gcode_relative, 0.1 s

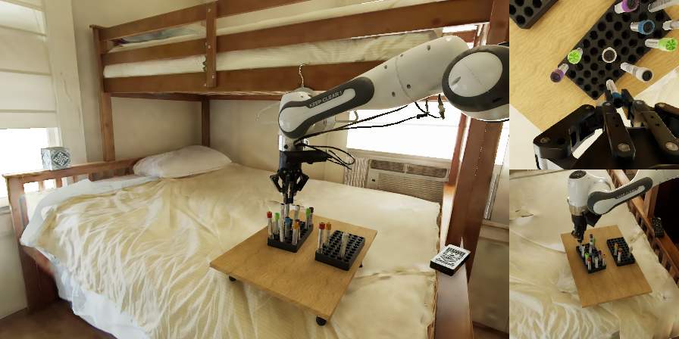R 735 -102 320, -1 0 -100, 47 88 -1, 16. Camera 194 599 617, 69 -69 -22, -70 -71 3

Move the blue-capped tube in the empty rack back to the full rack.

G91 G1 X0.0 Y0.0 Z0.0 A0.0 B0.0 C0.0 S0.0
